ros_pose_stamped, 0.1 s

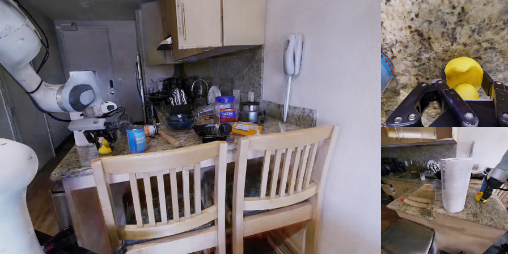R 452 141 17, 20 7 -98, -35 94 0, 56. Camera -165 -552 330, 88 39 -27, 39 -92 -6
pose: {position: {x: 0.4524, y: 0.1410, z: 0.0175}, orientation: {x: -0.177, y: 0.978, z: 0.017, w: 0.106}}
gripper: {position: 0.0562}

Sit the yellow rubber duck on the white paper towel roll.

pose: {position: {x: 0.4516, y: 0.1400, z: 0.0288}, orientation: {x: -0.176, y: 0.979, z: 0.020, w: 0.103}}
gripper: {position: 0.0157}
